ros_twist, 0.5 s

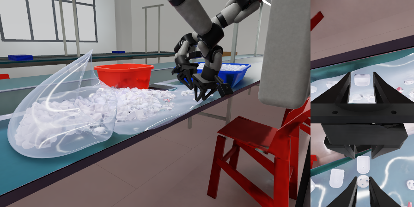R 321 -122 50, -59 21 -78, 34 94 0, 16. L 272 -104 15, 35 -12 -93, 33 94 0, 30. Camera -100 601 213, 62 -73 -27, -76 -65 0

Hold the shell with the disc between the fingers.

right_twist: {linear: {x: 0.000, y: 0.000, z: 0.000}, angular: {x: 0.00, y: 0.00, z: 0.00}}
right_gripper: {position: 0.010}
left_twist: {linear: {x: 0.000, y: -0.005, z: 0.000}, angular: {x: -0.01, y: 0.00, z: -0.02}}
left_gripper: {position: 0.014}
